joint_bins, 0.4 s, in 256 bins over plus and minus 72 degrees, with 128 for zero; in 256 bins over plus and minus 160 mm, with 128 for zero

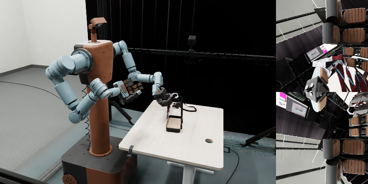R joints 125 -89 80 105 82 -89 20, 402 -160 303, 92 17 34, 23 -96 -16, 78, tips -76 -64 115, -94 -153 119, -71 -165 115, -14 -82 61, 5 -92 53. L joints -114 -95 -90 69 -60 -76 16, 559 77 175, 96 5 27, 8 -99 -9, 52, tips -67 74 106, -83 142 115, -58 148 113, -12 82 61, 8 92 53. Camera 851 -1410 766, -32 88 -34, 94 34 0

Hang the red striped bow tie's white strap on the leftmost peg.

128 128 128 128 128 128 128 141 128 128 128 128 128 128 128 128 128 128 128 128 128 128 128 128 130 127 117 120 131 155 77 128 128 128 128 128 128 128 128 128 128 128 128 128 128 128
